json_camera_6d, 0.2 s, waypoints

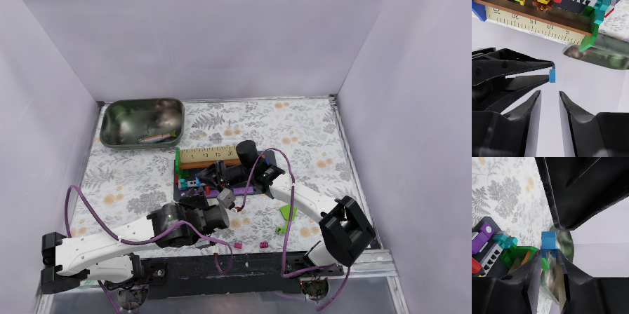R -111 70 815, -94 32 9, -30 -71 -64, 19. L -114 106 761, 4 -19 98, -95 30 10, 21. Camera 966, 1 -48 -88
{"right": {"position": [-0.111, 0.070, 0.815], "rotation": [0.142, 0.629, -0.765, -0.302, -0.708, -0.638], "gripper": 0.019}, "left": {"position": [-0.114, 0.106, 0.761], "rotation": [0.315, 0.934, 0.169, -0.948, 0.302, 0.098], "gripper": 0.021}}

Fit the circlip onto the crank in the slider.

{"right": {"position": [-0.112, 0.070, 0.815], "rotation": [0.143, 0.628, -0.765, -0.303, -0.708, -0.638], "gripper": 0.000}, "left": {"position": [-0.116, 0.098, 0.772], "rotation": [0.330, 0.929, 0.168, -0.943, 0.315, 0.110], "gripper": 0.020}}
